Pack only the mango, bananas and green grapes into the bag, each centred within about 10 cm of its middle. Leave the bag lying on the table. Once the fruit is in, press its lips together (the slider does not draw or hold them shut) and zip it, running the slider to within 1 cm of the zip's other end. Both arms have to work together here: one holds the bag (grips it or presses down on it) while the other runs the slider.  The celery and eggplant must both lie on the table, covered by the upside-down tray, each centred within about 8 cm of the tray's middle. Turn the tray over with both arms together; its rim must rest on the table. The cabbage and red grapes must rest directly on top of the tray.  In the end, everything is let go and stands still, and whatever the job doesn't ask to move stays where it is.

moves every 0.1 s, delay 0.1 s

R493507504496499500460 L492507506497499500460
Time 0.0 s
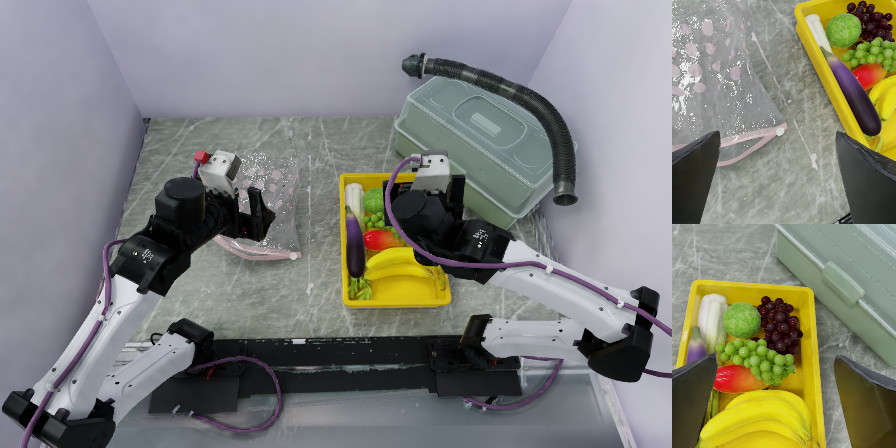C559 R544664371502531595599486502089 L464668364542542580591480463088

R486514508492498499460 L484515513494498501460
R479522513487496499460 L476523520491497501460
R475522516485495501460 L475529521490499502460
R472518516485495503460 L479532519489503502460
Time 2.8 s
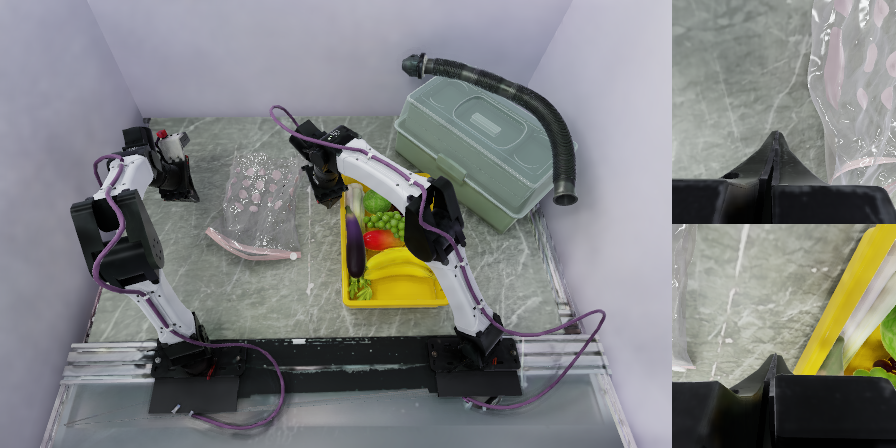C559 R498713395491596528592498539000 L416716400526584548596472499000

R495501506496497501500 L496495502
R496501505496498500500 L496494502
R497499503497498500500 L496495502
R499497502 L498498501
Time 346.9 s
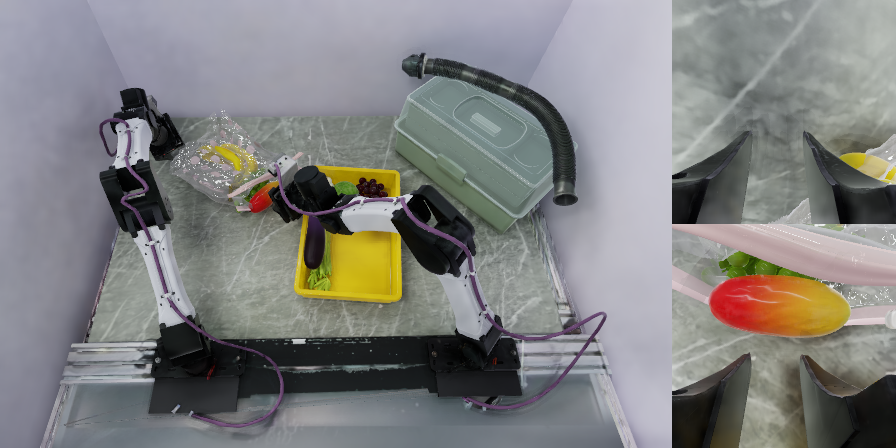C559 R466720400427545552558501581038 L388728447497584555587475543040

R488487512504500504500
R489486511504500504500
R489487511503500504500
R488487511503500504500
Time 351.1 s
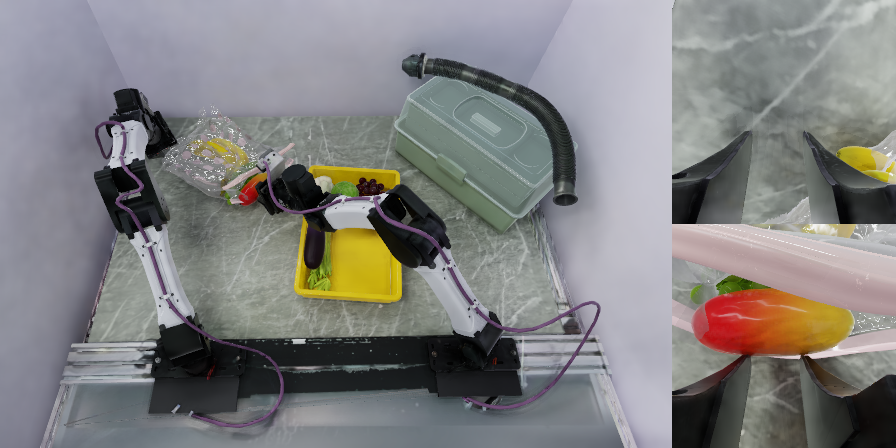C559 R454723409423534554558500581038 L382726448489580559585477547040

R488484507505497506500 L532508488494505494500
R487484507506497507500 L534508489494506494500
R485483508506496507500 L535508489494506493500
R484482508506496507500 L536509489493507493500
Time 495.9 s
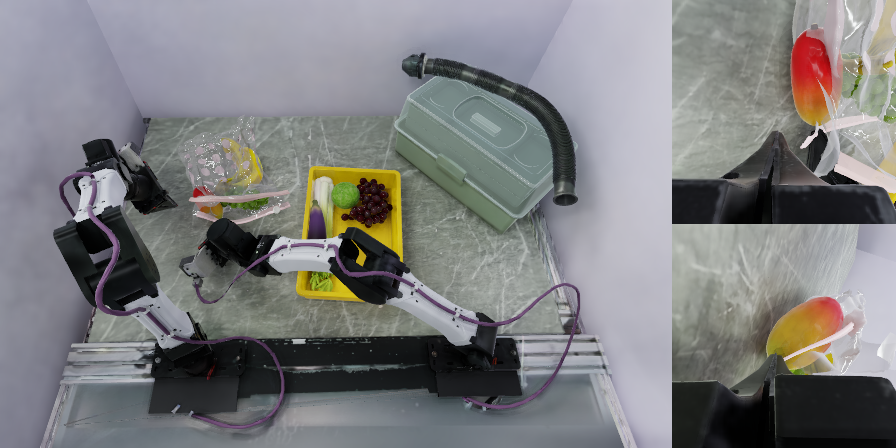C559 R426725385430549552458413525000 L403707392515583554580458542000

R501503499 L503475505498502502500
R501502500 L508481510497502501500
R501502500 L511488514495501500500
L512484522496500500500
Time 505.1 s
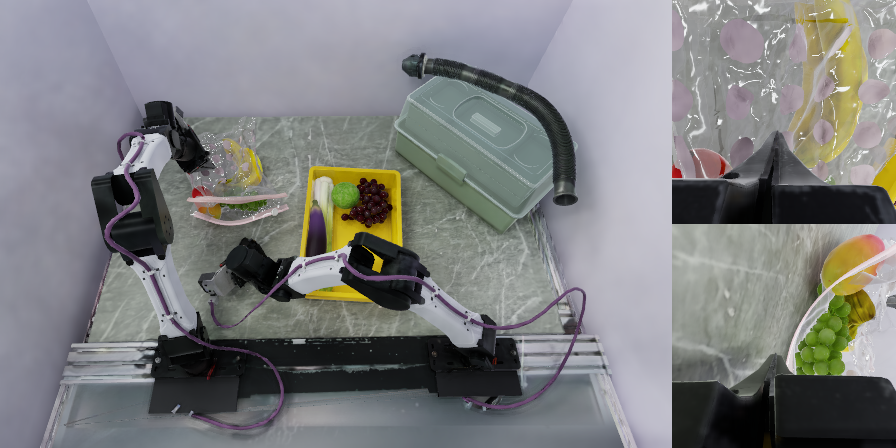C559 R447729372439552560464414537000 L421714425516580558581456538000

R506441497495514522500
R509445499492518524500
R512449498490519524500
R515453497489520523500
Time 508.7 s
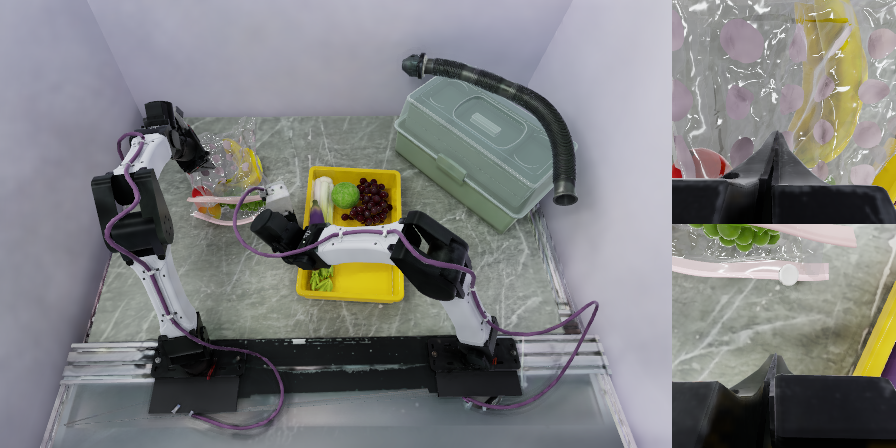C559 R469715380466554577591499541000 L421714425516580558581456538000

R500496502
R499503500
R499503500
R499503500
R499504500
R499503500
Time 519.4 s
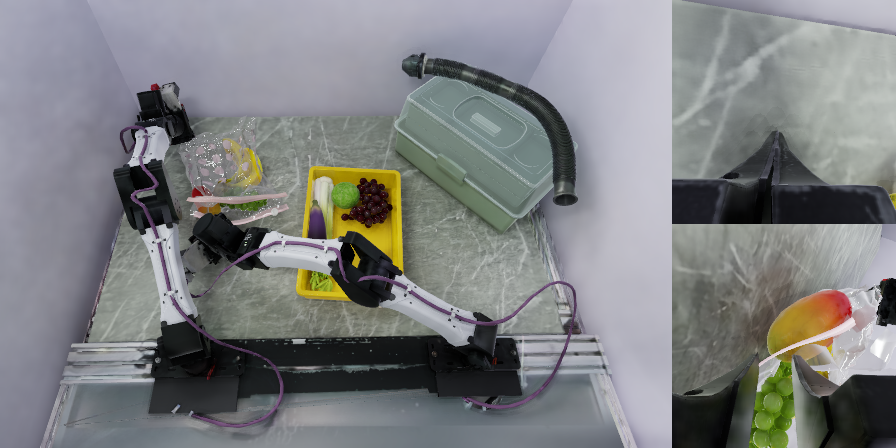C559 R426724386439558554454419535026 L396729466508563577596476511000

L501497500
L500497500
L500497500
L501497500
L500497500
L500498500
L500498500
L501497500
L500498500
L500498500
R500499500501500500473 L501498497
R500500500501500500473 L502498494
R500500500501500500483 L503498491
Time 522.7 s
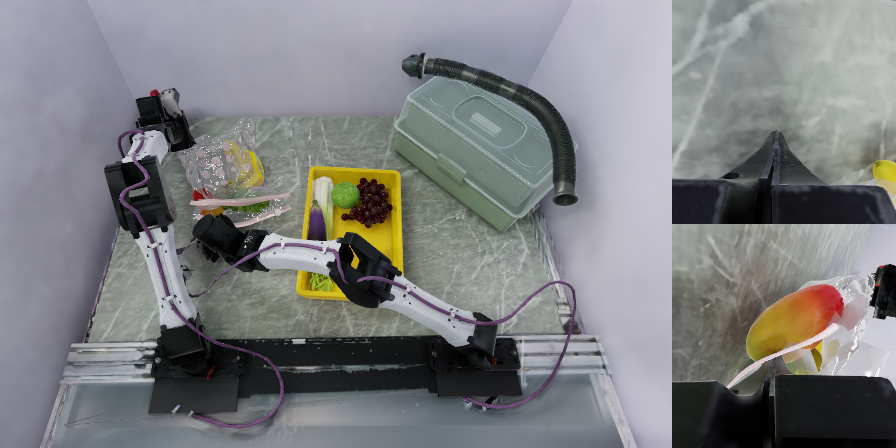C559 R426723388439553560458415532000 L399727456508565576596475511000

R494500495502501504500 L510506481493500497500
R494501495502501503500 L510506479493500497500
R494501494501501503500 L511507479492500497500
R495501494 L510508481492500497500
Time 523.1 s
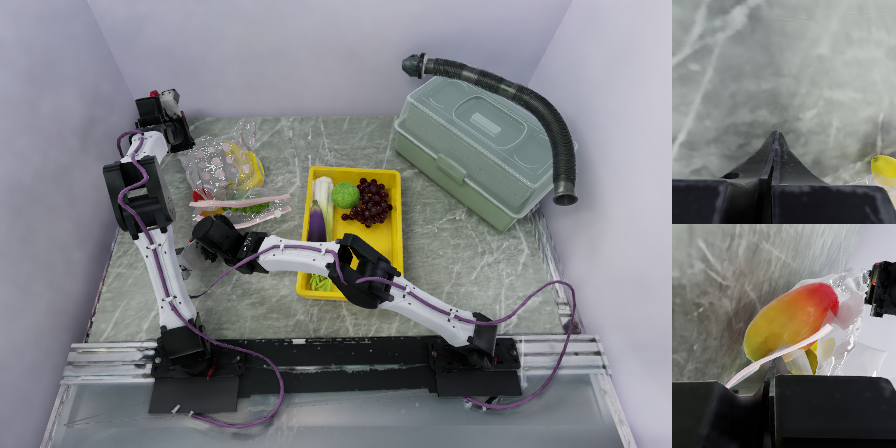C559 R426723388439550562460414531000 L399726455508565575596475511000

R495501494 L509510484493499497500
R495500494 L509511485493499497500
R495501494 L509511485493500497500
R495500494 L509511485493500497500
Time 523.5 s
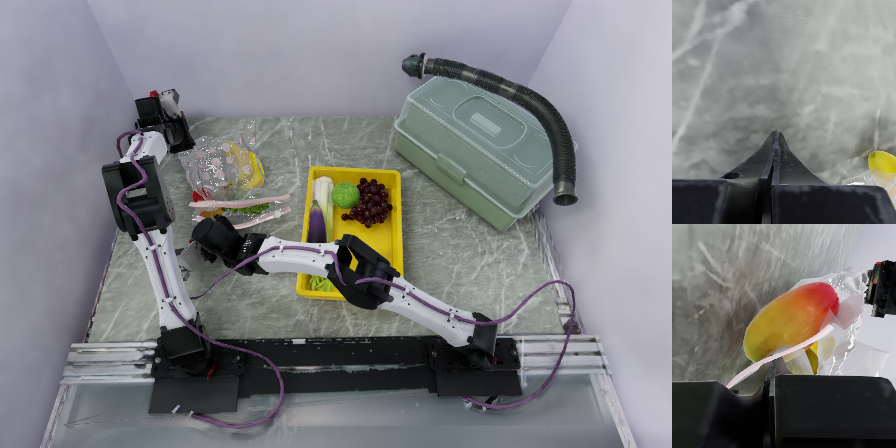C559 R425723387439549562461413531000 L400725454508565575596475511000

R496500495 L508511486493500497500
R497499497 L507511488493500497500
R498499500 L505511490494500498500
R499499501 L504511492495500498500
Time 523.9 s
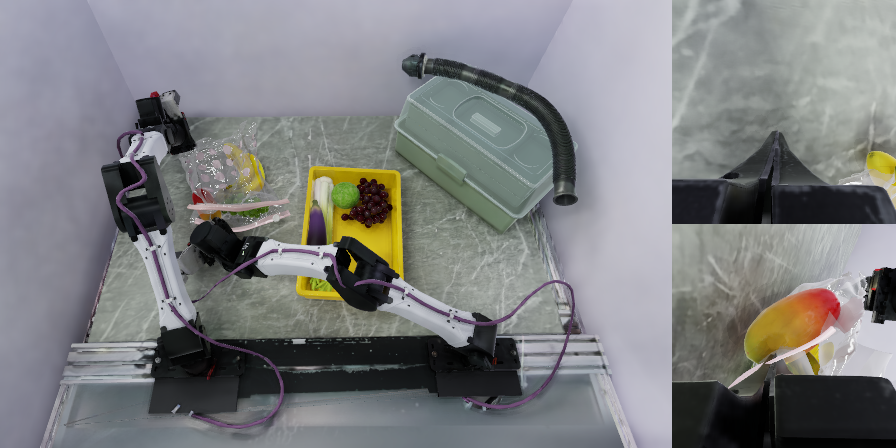C559 R425723386439549562461413531000 L401725452509566574596474512000

R499498502 L503511493495500499500
R499498502 L503510493495500499500
R499498502 L502510494496500499500
R500498501 L502509495496500499500
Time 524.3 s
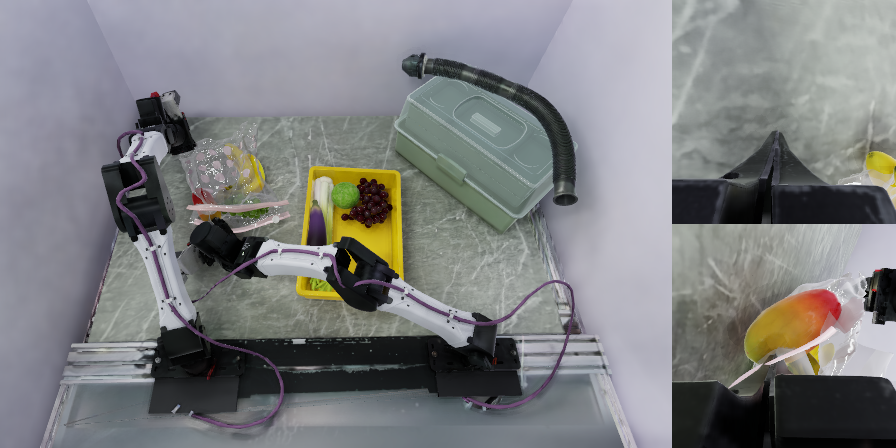C559 R424723386439549562462413531000 L401725452509567574596473512000

R501498502 L502509495497500500500
R501498501 L501509495497500500500
R501498501 L501509496497500500500
L501509496497500500500
R501498501 L500509496497500500500
L501509496
L500508496
L501508496
L500508496
R502499497 L501509497497501499500
R503499495 L501509498496501499500
R504500492 L501509498496501499500
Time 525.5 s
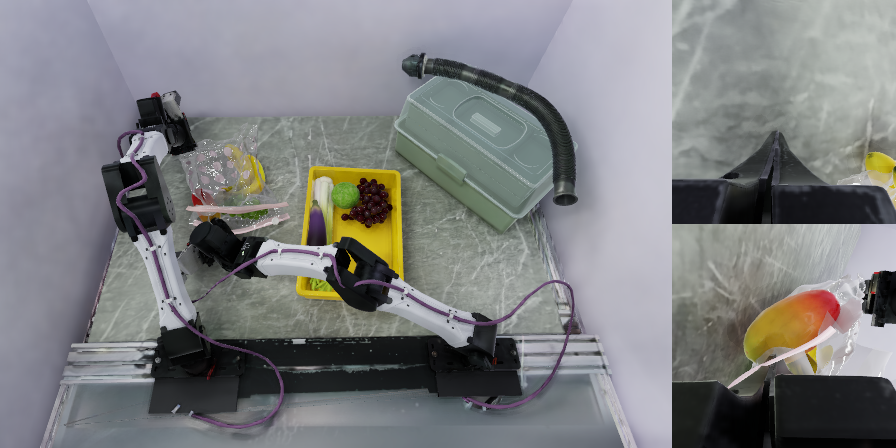C559 R424723386438549562462413531000 L402725452509567573596473513000

R505500493 L501509498496501499500
R506498491 L500510500496501499500
R506497489499500499500 L500510501496501499500
R506496487 L499510503496501499500
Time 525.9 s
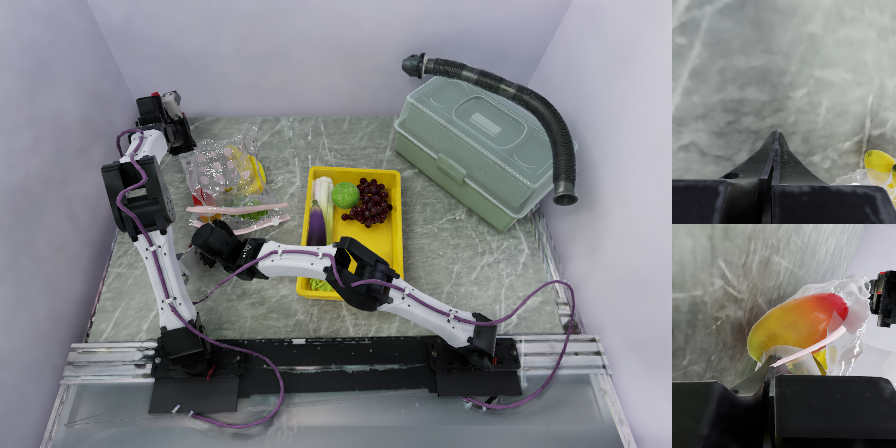C559 R425726385439550561461413531000 L402725451510570571595473514000

R504493489 L499511503
R502491490499500500514 L499510503498501499500
R500493490499499500514 L499509503498501499500
R499495490498499499513 L499508505498501499500
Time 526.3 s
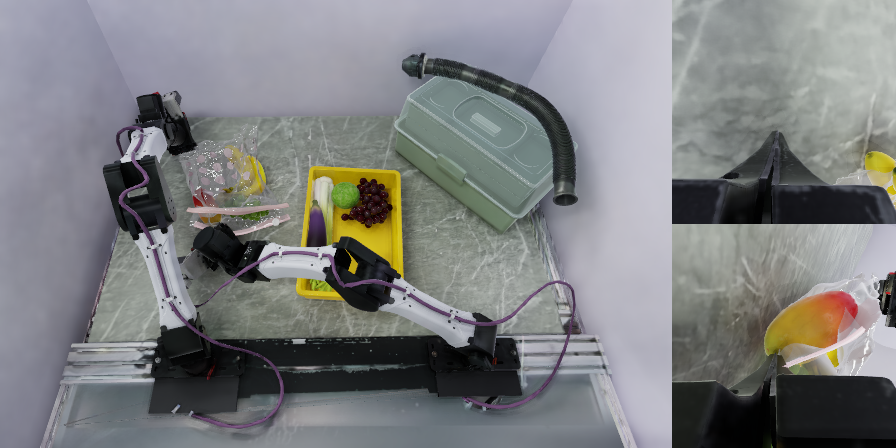C559 R426726384439550561461414532006 L402726451510572569595472514000

R500503489497498497500 L499508505497501499500
R498503491498498497500 L499508505498501499500
R497503494498498497500 L499507504498501499500
R497502496499498497500 L499506504
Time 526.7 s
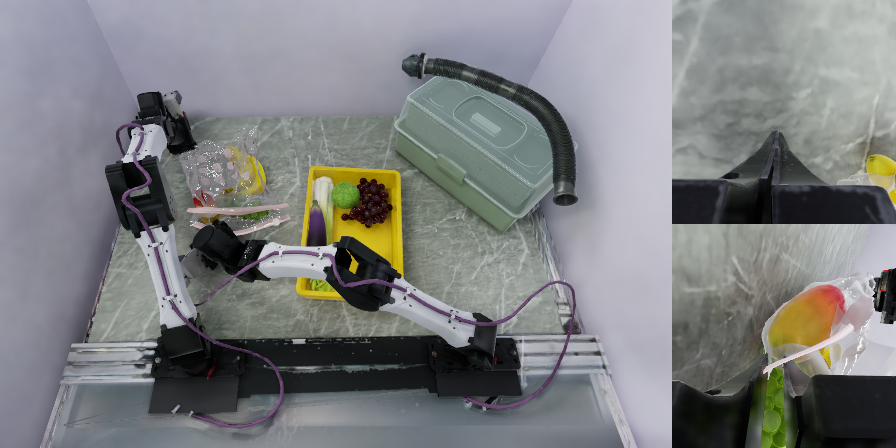C559 R426725384439551560461414533013 L402727451511574566595472515000

R495503499 L498505505499501499500
R495505502500499499500 L498504506
R496507503 L497502507500501499500
R497507503501499500500 L498500505
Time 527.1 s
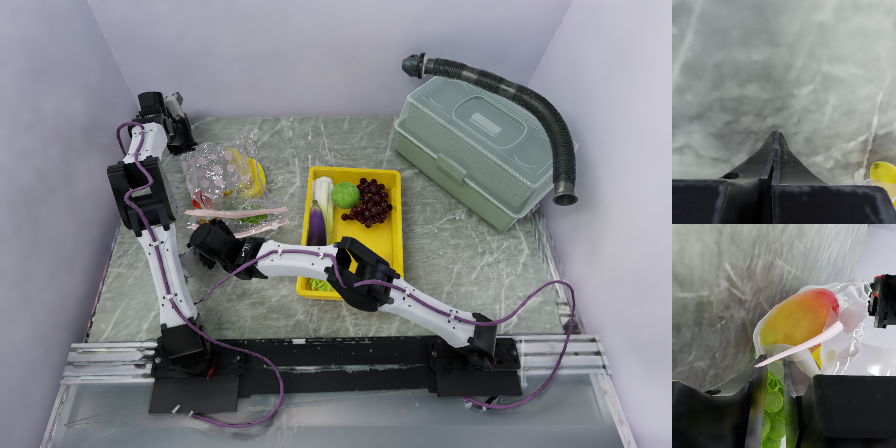C559 R424724384438552559460414533013 L402729451513577563594471516000

R497506503502499500500 L498500503501501499500
R496504503503499501500 L499500501
R495503504503499501500 L500499499501501499500
R494502505504498502500 L500499497500500499500
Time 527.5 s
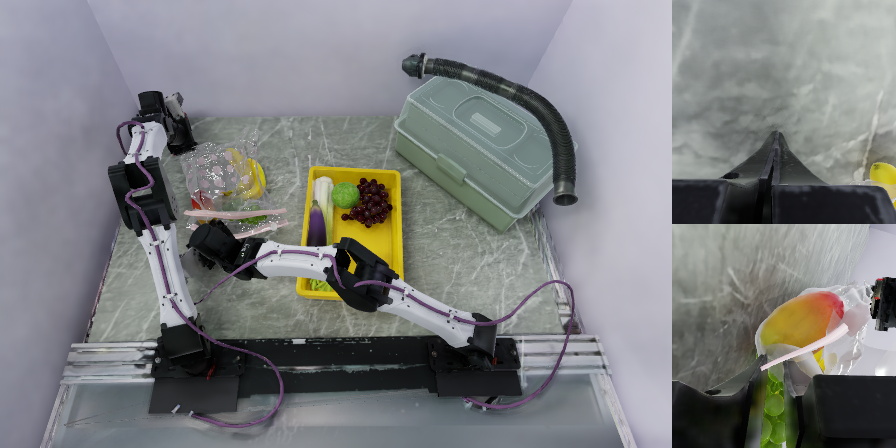C559 R424725384438552559460414533013 L402729451513577562594471516000

R494500506504498503500 L501500494
R494499507505498503500 L501499493499500499500
R495499507505498503500 L502499491
R497501507504499502500 L501499492
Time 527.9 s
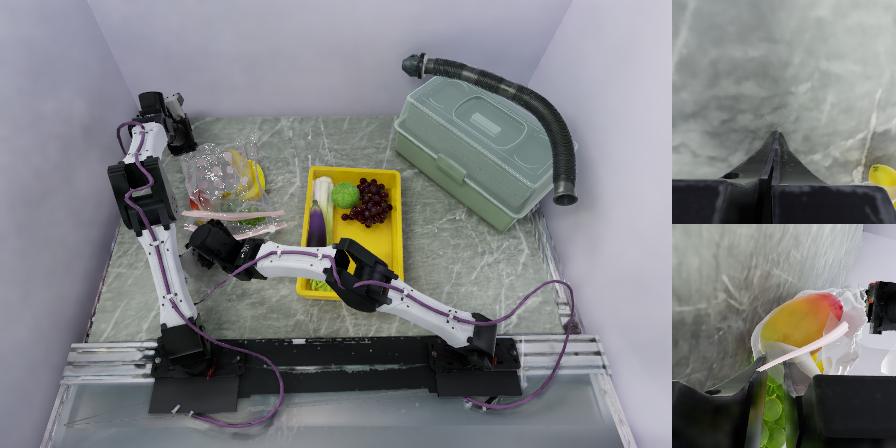C559 R422724384436549559461413530013 L403729450514577562594470516000

R498503507503500502500 L500499493
R500505507 L500499494
R500505507 L500499494
R500505507 L500499494
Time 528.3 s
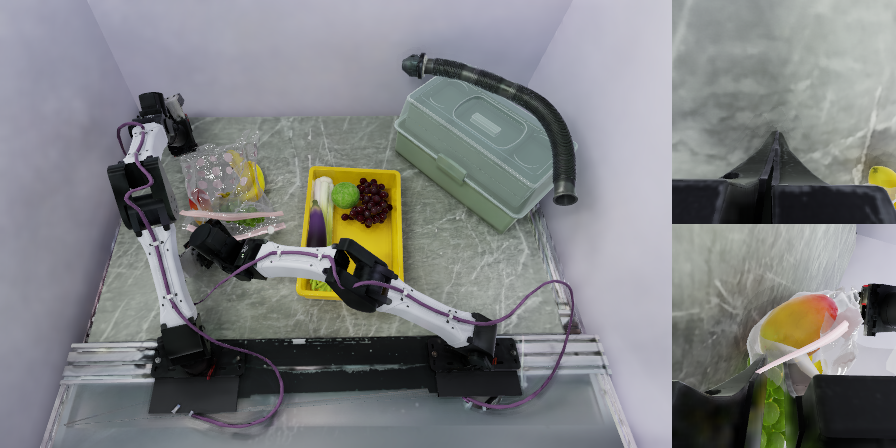C559 R422724384435548559463412530013 L403729450514577562594470516000

R501504506 L500499494
R502504506 L500499494
R504503506 L500499494
R504503506 L500499494
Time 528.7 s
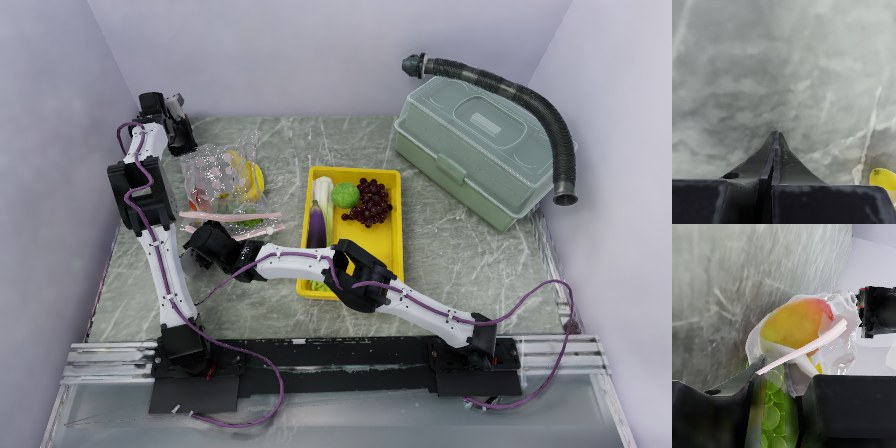C559 R421724384434546559464411528013 L403729450514577562594470516000

R504503506 L500499494
R509501500502506499500 L500499494
R513499494502511500500 L500499494
R526496489504519501486 L500499494
R537492484504525502486 L499499494
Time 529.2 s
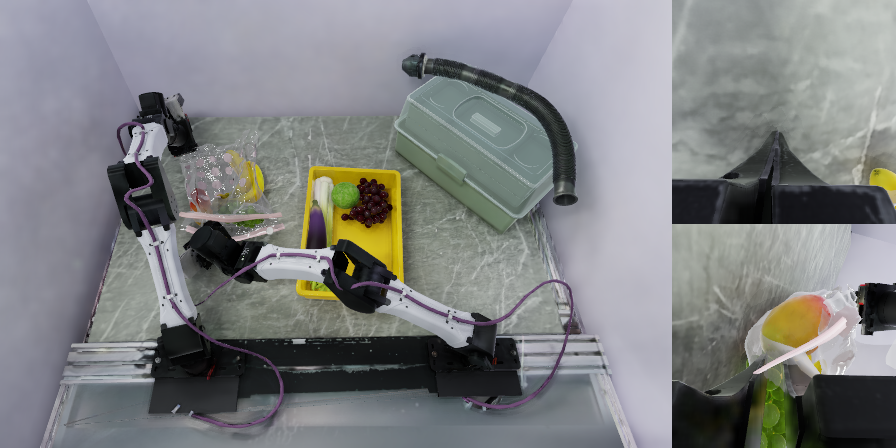C559 R422725384436545562465411528010 L403729450514577562594470516000

R546485480504527504492 L499499494
R550481475502526504500 L499499495
R542480477501521505500 L499499496
R542477478499519507500 L500498495499502499500
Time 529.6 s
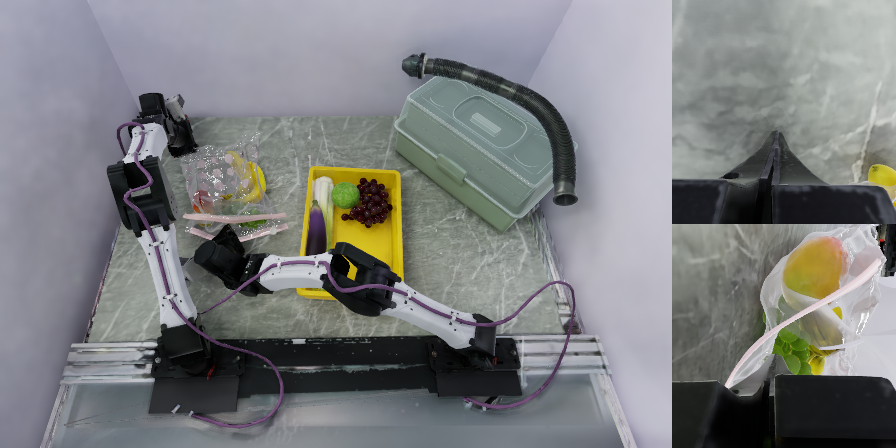C559 R434725382451541577472409531000 L403729449514578561594470516000

R543474477497518510500 L501498492500503499500
R542472476496517511500 L501495493501504500500
R538469476494518516500 L500491494503506500500
R533467476493519520500 L499486497505508502500
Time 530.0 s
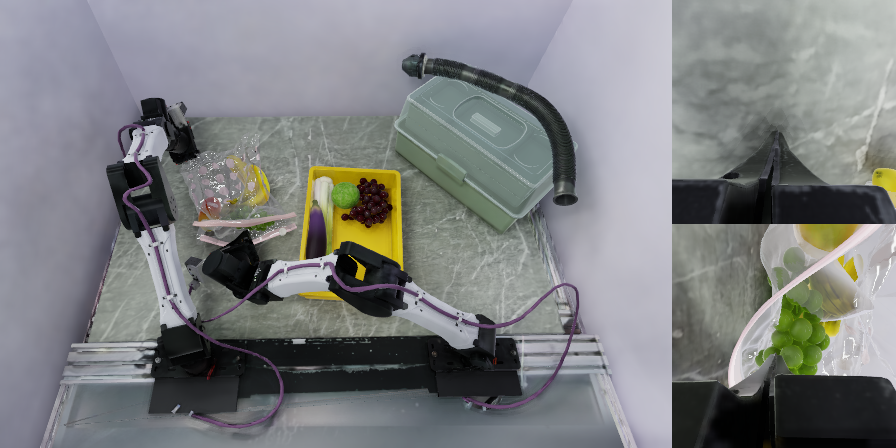C559 R447724378463541583483409538000 L406732444518582555593468517000

R529470477491519522500 L497486500506507502500
R526473479491518524500 L496486503506505502500
R523477480490518524500 L492480515508502503500
R523480480490518524500 L489474526510501503500
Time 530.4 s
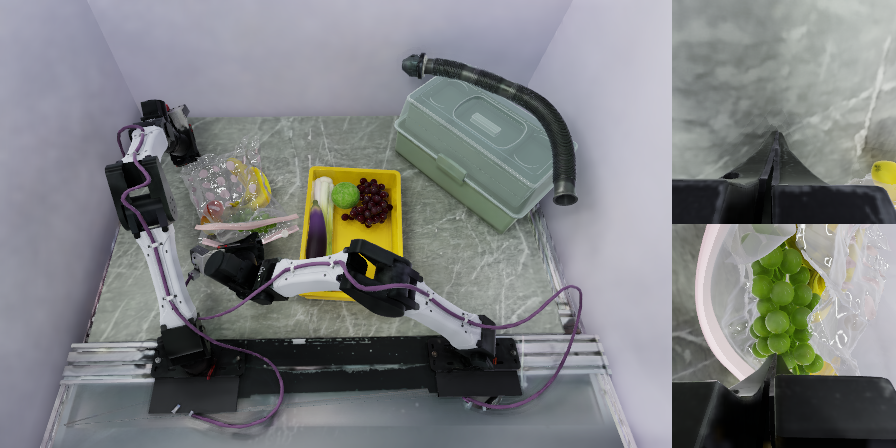C559 R453721375468543584507412547000 L407732442520582554594468513000

R521478481490519525500 L487462531512500504500
R522474482490520526500 L485454537515499505500
R521473484492518525500 L488446532517499505500
R520475484492516522500 L491439526517499505500
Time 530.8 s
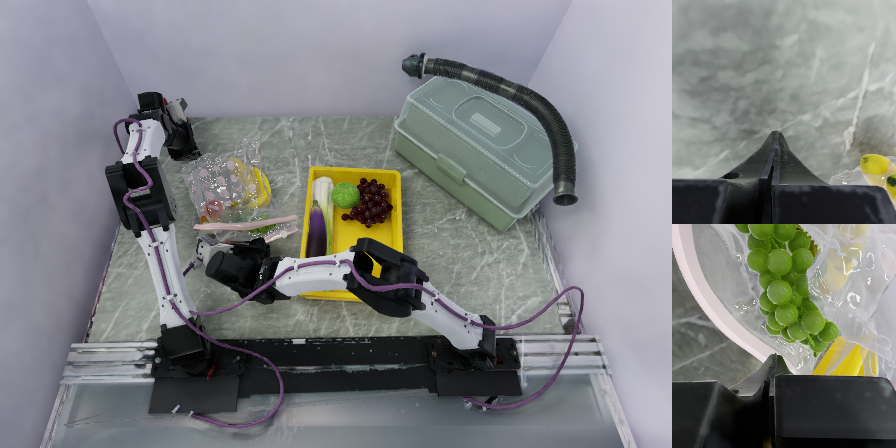C559 R456719373471545584533422553000 L406726444520582554594468513000

R520480485493515519500 L493434522517499505500
R519483487493514517500 L498426513517498504500
R517485488495511512500 L496427518519498505500
R516485490497508507500 L495432520520498505500
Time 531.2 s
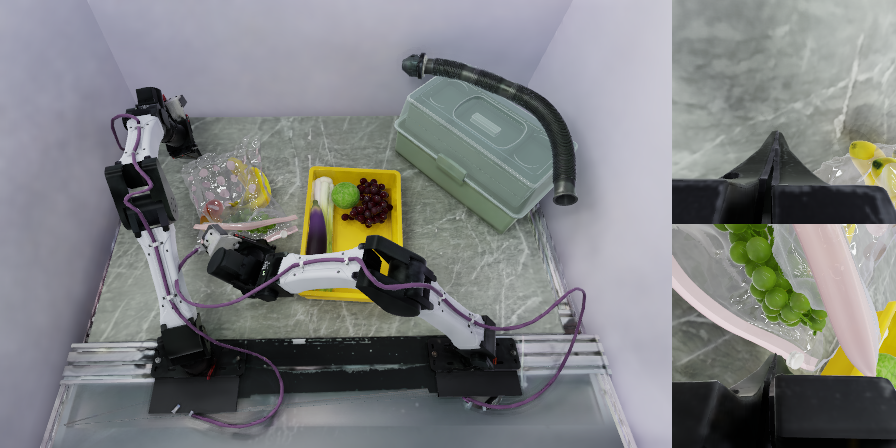C559 R459718371473547584551433554000 L408721441521583551594468514000

R515483491497508508500 L497434514519497504500
R516483491496509510500 L501442505516495502500
R517482491495511513500 L506448492513494500500
R517481492495512514500 L509447489513493499500
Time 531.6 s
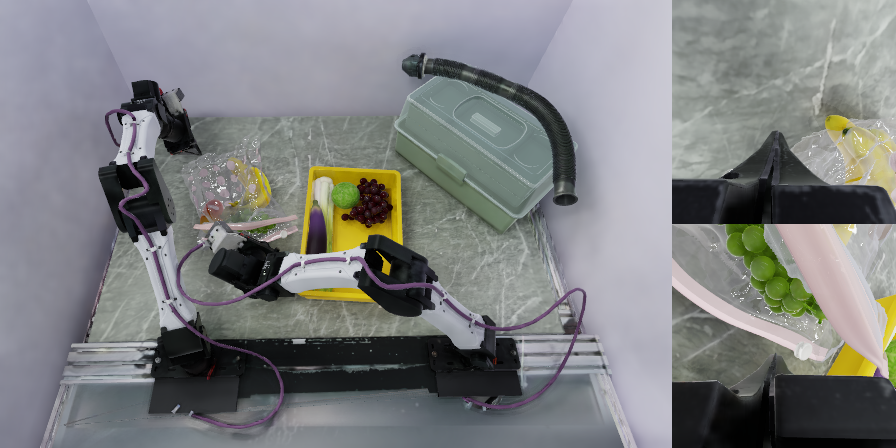C559 R460719370474548584559439553000 L411715435522583551593466516000

R516482492494512515500 L510449488514492499500
R516483494496510511500 L503453502516493501500
R516486495495510511500 L503459503515493500500
R516487495495511512500 L504462502515493500500
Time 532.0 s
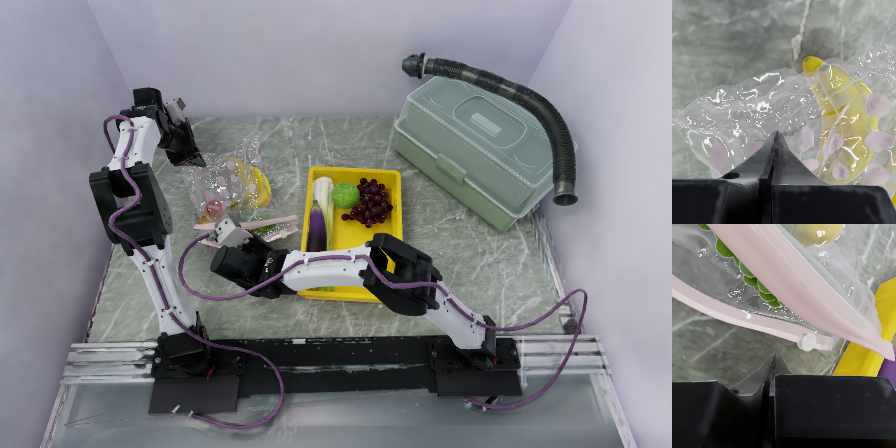C559 R461718370476549584570450550000 L417710424523584548590463522000

R516487495495512513500 L508466492513492499500
R514486495496510511500 L504463501514493500500
R514486496495510512500 L505461504516493500500
R514487497495512513500 L505465503515492499500
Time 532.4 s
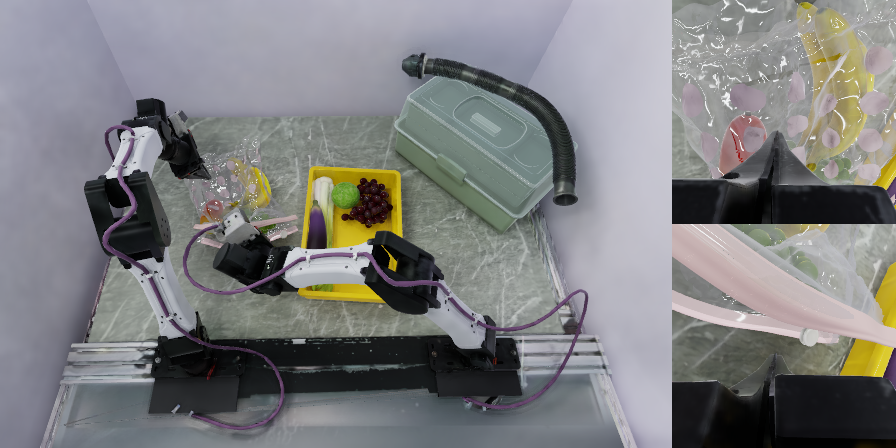C559 R462719370478550584580460545000 L422708414524586545587460529000

R514488497495512514500 L506474496512492498500
R513489498494513515500 L504483504514494499500
R512489498494513516500 L500489515516495501500
R511488498494512515500 L498494522518497503500
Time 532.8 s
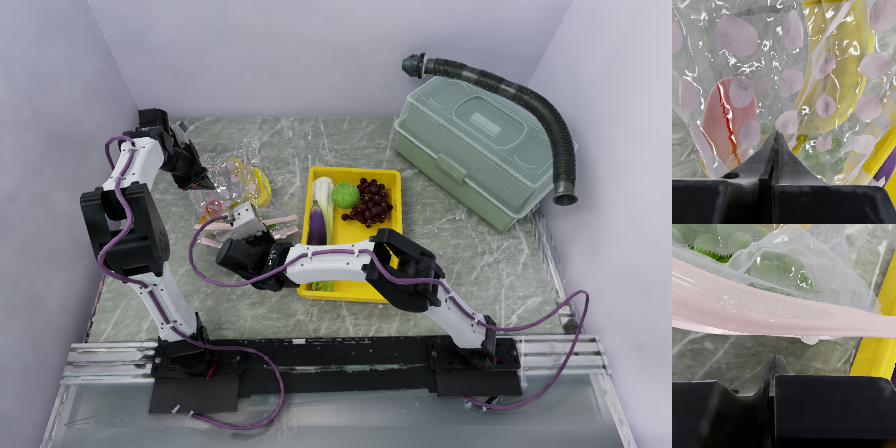C559 R463720372481551584589473537000 L426711403526587542584458536000

R511489499493514517500 L495493529519498503500
R511489499493515518500 L493488534520498504500
R511488497494512514500 L492486535519498504500
R510487496495510512500 L492490534518499504500
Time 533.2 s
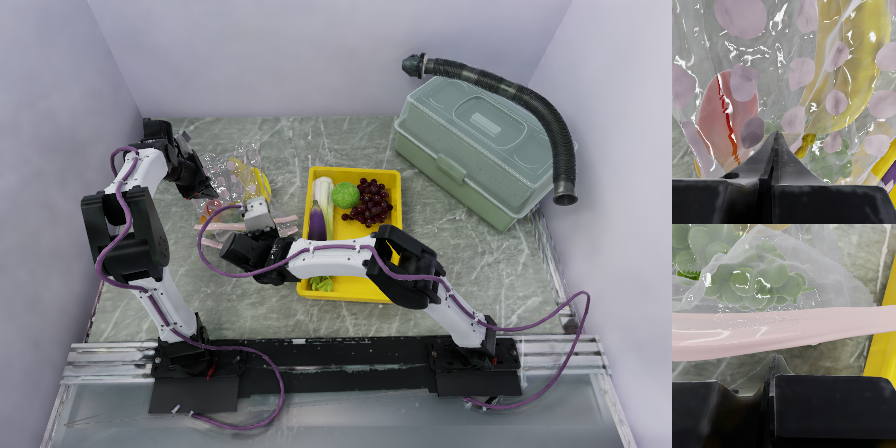C559 R464721374483554583596488527000 L427714402526586543583457536000

R509486495496507509500 L491493533517499505500
R508486494497506508500 L491495531516499505500
R509485494498505506500 L490498530515499505500
R510485494498504504500 L490501529514498506500
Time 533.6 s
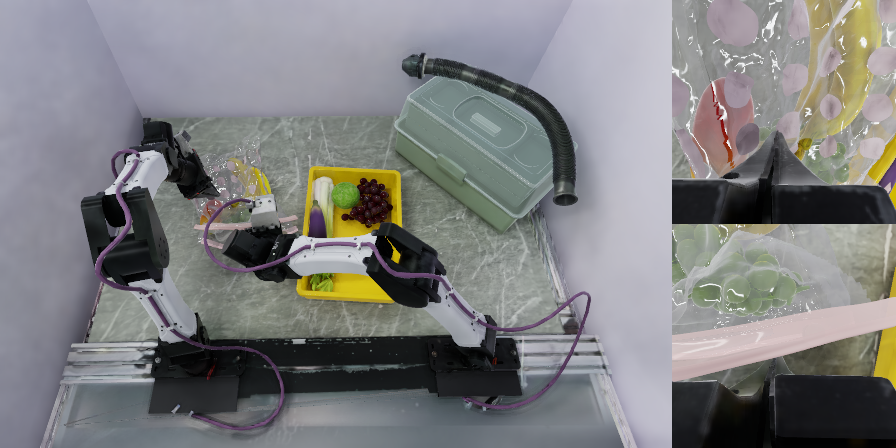C559 R464722374484555582598496522000 L428714403527584547582455534000

R510484493499502502500 L489504528513498506500
R510484493 L489504527512498506500
R510484493 L489503526511498506500
R510484493 L488503525510498506500
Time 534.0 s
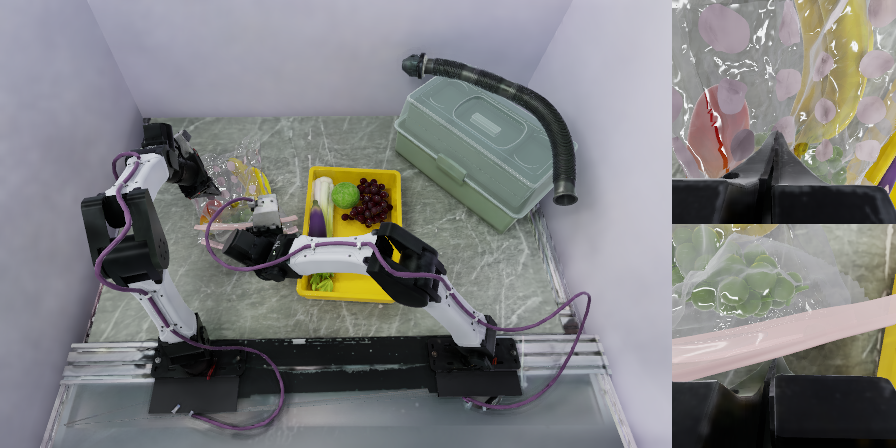C559 R464722374484555582598498521000 L428714404528582549582453532000

R508485494 L488503524509498507500
R505489495 L488503524509498507500
R503496497 L488503524509498507500
R503504498 L488503524509498507500
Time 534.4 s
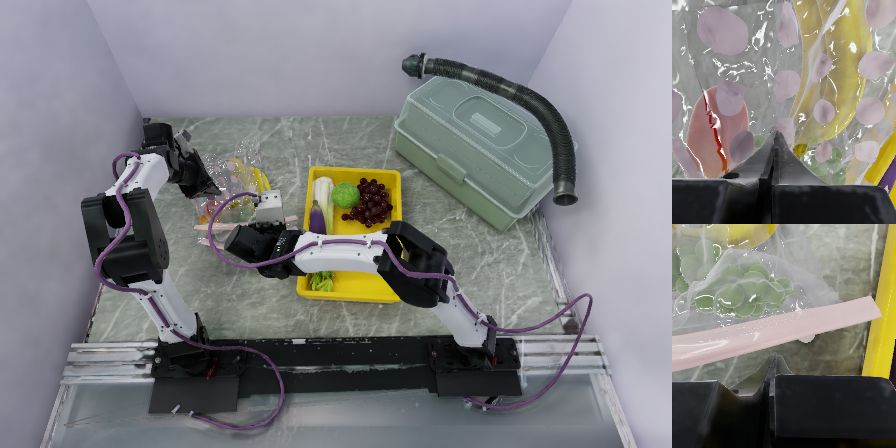C559 R466716374484555582598500520000 L428714404528582549582453532000

R502507499 L488503524509498507500
R501506499 L488503524509498507500
R500504500 L488503524509498507500
R499504500 L488503524509498507500
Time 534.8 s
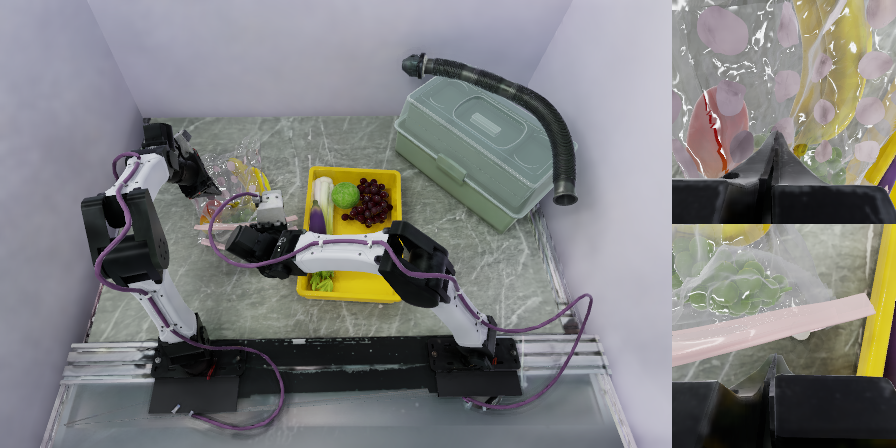C559 R467717374484555582598499519000 L428714404528582549582453532000

R499503500 L488503524509498507500
R499503500 L488503524509498507500
R499503500 L488503524509498507500
R499503500 L488503524509498507500
R499503500 L488503524509498507500
R499503500 L488503524509498507500
R499503500 L488503524509498507500
R499503500 L488503524509498507500
R499503500 L488503524509498507500
R499503500 L488503524509498507500
R499502500 L487503524509498507500
L488503524509498507500
L488503524509498507500
L488503524509498507500
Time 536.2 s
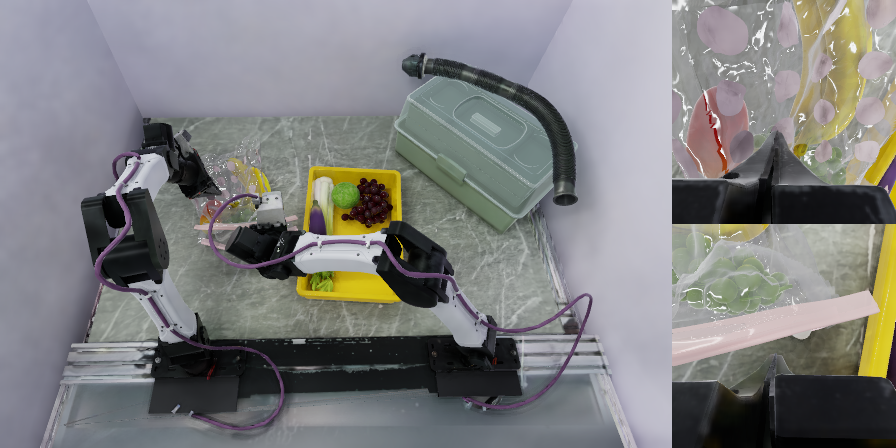C559 R467718374485555582598498519000 L428714404528582549582453532000

L488503524509498507500
R502500505501498497500 L488503524509498507500
R505503509503496493500 L488503524509498507500
R509506515505493488500 L488503524509498507500
R513510520506491484500 L488503524509498507500
R513510521505491485500 L488503524509498507500
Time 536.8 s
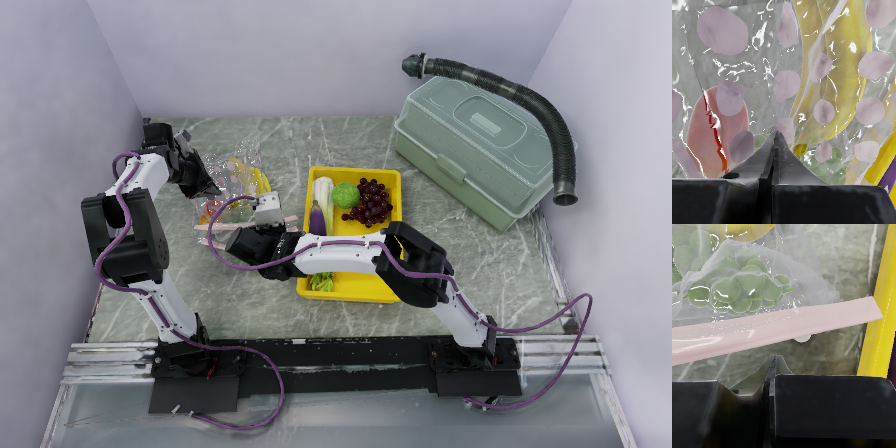C559 R467719374483554582596491525000 L428714404528582549582453532000

R511509522504493488500 L488503524509498507500
R508508521503495491500 L488503524509498507500
R505509517502496493500 L488503524509498507500
R504508512501497495500 L488503524509498507500
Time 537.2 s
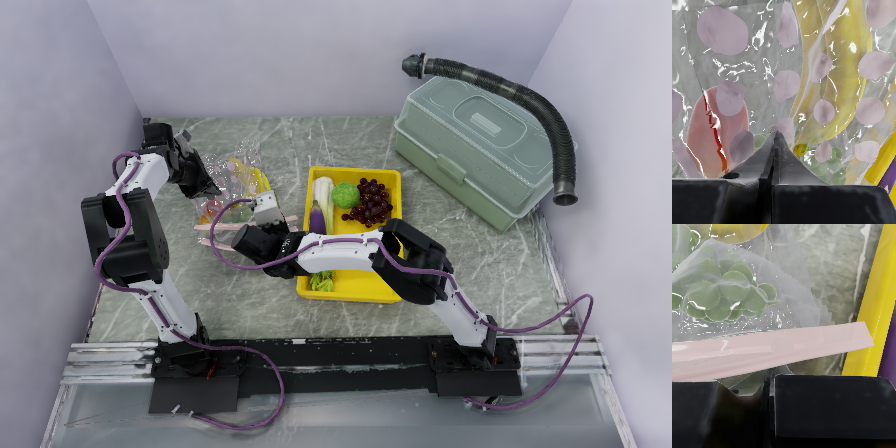C559 R469722379484552584593481530000 L428714404528582549582453532000

R504509509500498497500 L488503524509498507500
R504508507 L488503524509498507500
R503509507 L488503524509498507500
R503511507 L488503524509498507500
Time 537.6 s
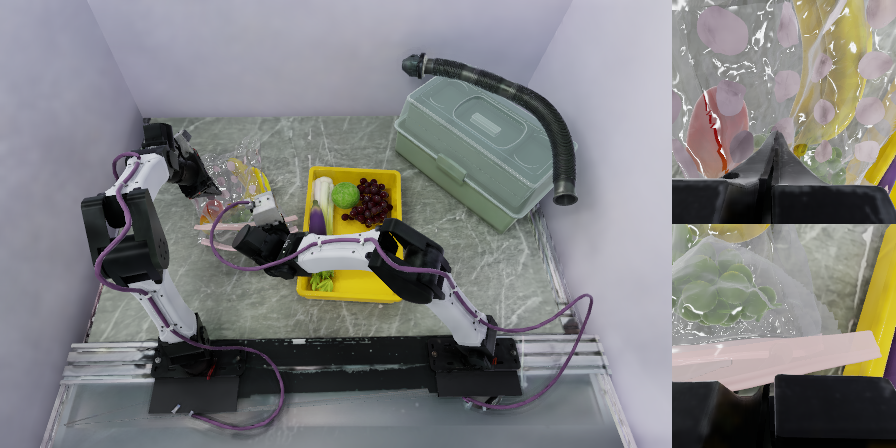C559 R469723380483552584592478532000 L428714404528582549582453532000

R504513507 L488503524509498507500
R504513506 L488503524509498507500
R505511506 L488503524509498507500
R506511506 L488503524509498507500
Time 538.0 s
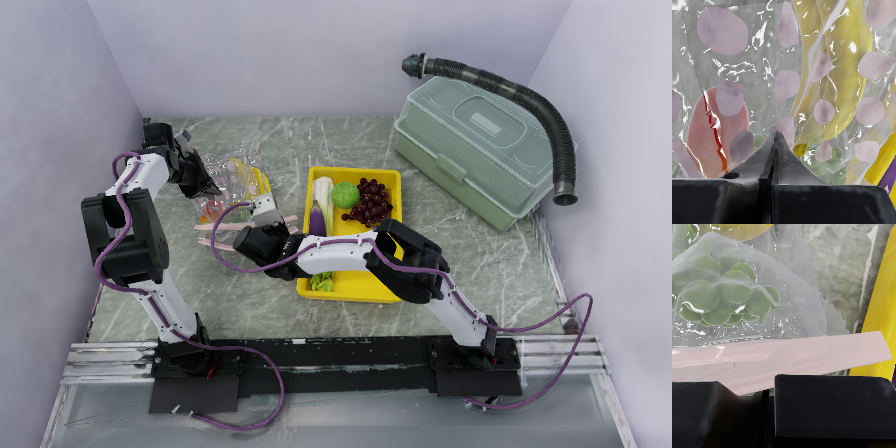C559 R469725380483551584593479532000 L428714405528582549582453532000

R506511506 L488503524509498507500
R506511506498500498500 L488503524509498507500
R506511505498500497500 L488503524509498507500
R507511506498500497500 L487503524509498507500
R506511505498500497500 L488503524509498507500
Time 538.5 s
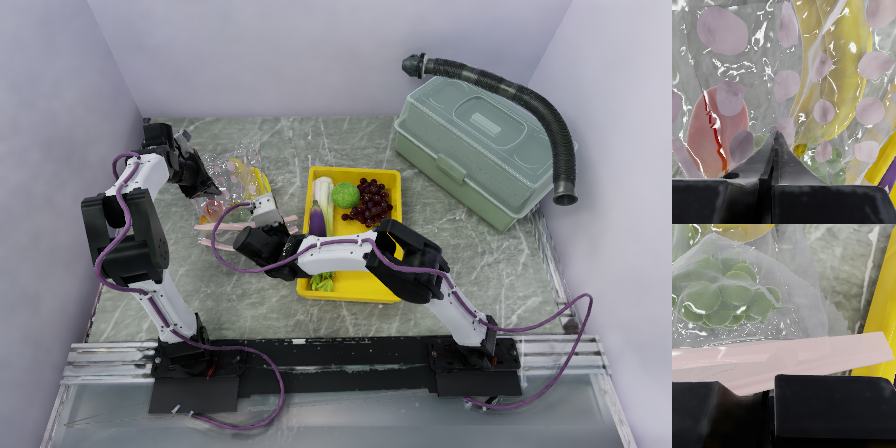C559 R468725380482551584593480532000 L428714405528582549582453532000

R507510505498500497500 L488503524509498507500
R507510504498501497500 L488503523509498507500
R507510504498501497500 L488503523509498506500
R507510503498500497500 L488503522508498506500
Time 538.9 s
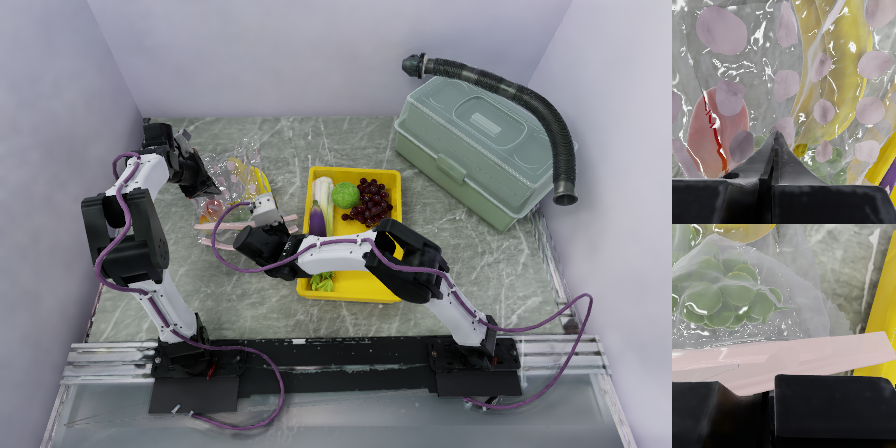C559 R468725380482550585593480531000 L428714405528582550582453532000

R507510503498500497500 L488503522508498506500
R508505501497504500500 L488503522508498506500
R508500500496507503500 L488503522508498506500
R509496499496511506500 L488503522508498506500
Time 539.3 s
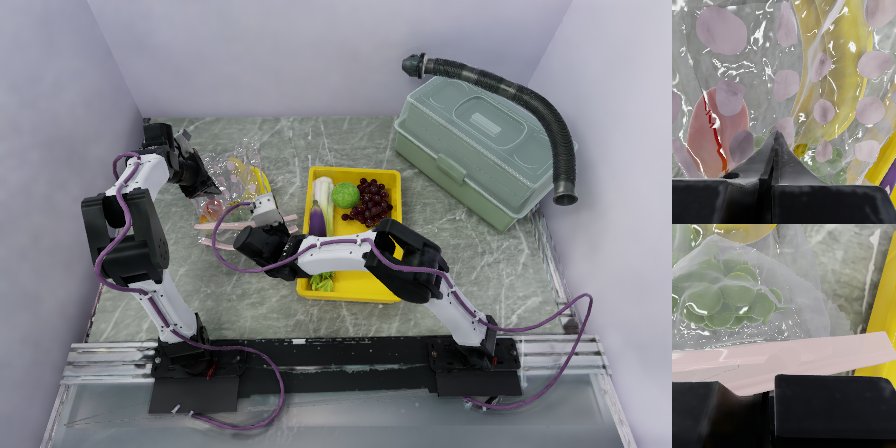C559 R468725380482550585593481531000 L428714405528582550582453532000

R510492499495515509500 L488503522508498506500
R511493500495517511500 L488503522508498506500
R512494503495518513500 L488503522508498506500
R511496503497515510500 L488503522508498506500
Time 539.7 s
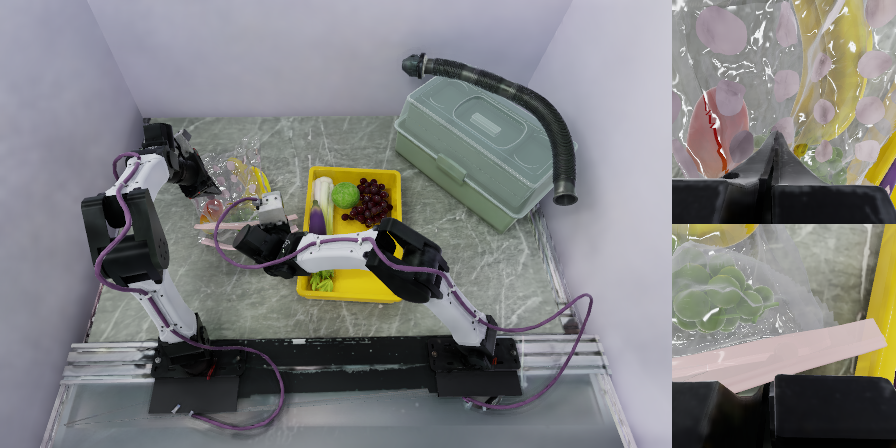C559 R469725380487552585598492520000 L428714405528582550582453532000

R509498504498512507500 L488503522508498506500
R509501503498508503500 L488503522508498506500
R508503503499506501500 L488503522508498506500
R508506502499504499500 L488503522508498506500
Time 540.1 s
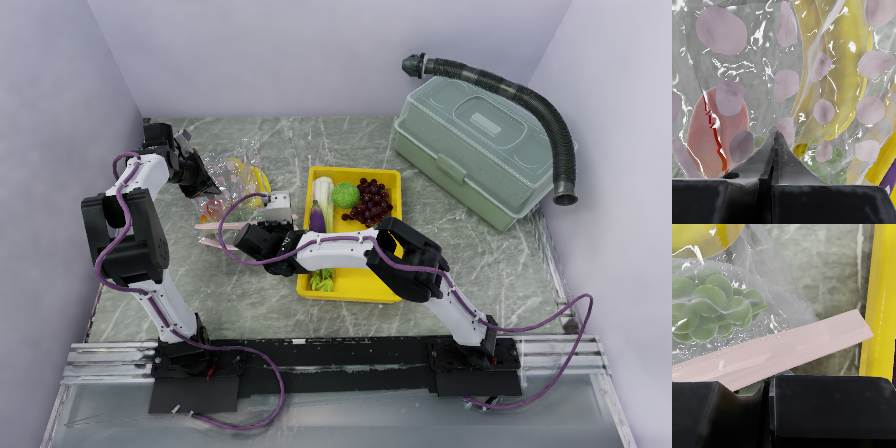C559 R470725381489552585599499513000 L428714405528582550582453532000

R508509502499504499500 L488503522508498506500
R508509502499503498500 L488503522508498506500
R508509502499503498500 L488503522508498506500
R508509501498503498500 L488503522508498506500
